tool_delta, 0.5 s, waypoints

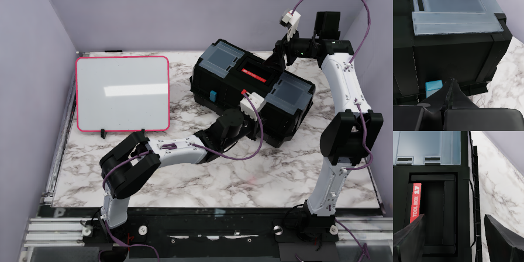R 246 698 673, -75 43 51, 57 1 82, 68. L 212 779 471, 78 15 61, 63 -22 -75, 0. Camera 956, 0 88 48, 100 0 0

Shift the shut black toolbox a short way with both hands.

R489507524501499500501 L501500500500500500500
